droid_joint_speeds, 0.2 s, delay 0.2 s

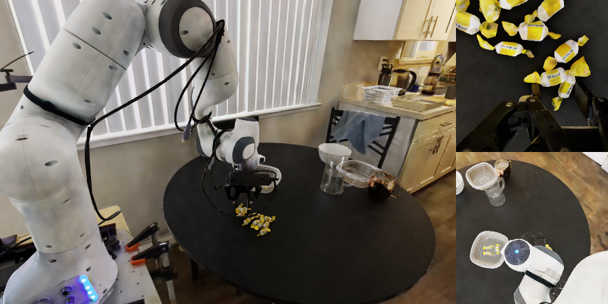R joints -3 38 11 -123 -18 158 -35, 533 92 13, -3 -2 -100, -85 53 2, 42. Camera 51 -508 583, 52 75 -41, 82 -57 1

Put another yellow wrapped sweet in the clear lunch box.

[-0.06, 0.01, 0.05, -0.01, -0.10, 0.02, 0.07, 0.52]
